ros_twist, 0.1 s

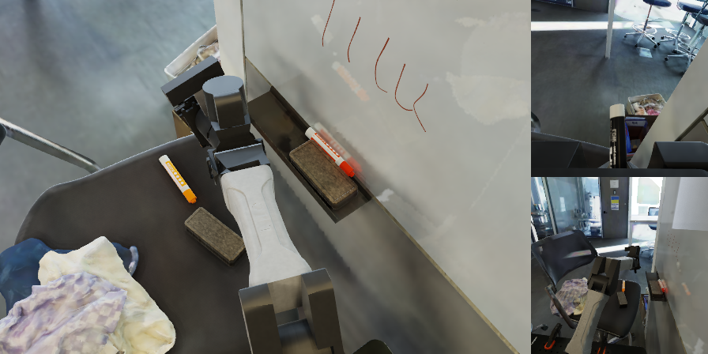R 636 -201 146, 92 -7 -39, -1 -99 16, 16. Camera 150 1 829, 40 -28 -87, -57 -82 0

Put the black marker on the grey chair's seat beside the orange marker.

twist: {linear: {x: -0.001, y: 0.000, z: -0.125}, angular: {x: 0.15, y: 0.11, z: -0.05}}
gripper: {position: 0.000}
